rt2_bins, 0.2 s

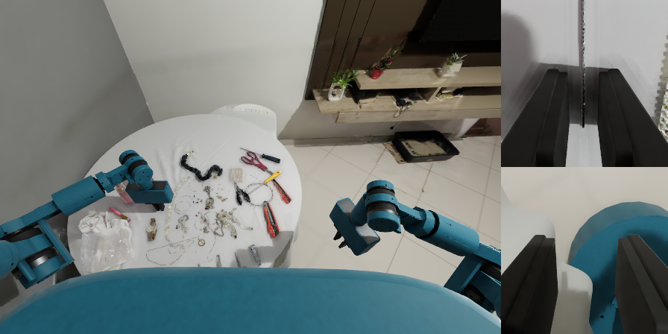R 341 -300 90, -1 -1 -100, -94 -35 1, 21. L 505 373 12, 1 0 -100, 1 -100 0, 11. Base. Head 0 50. Camera 60 1 803, 64 0 -76, 1 -100 1

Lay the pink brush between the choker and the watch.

0 128 128 128 128 128 128 183 126 127 142 129 128 128 150 128 128 128 128 128
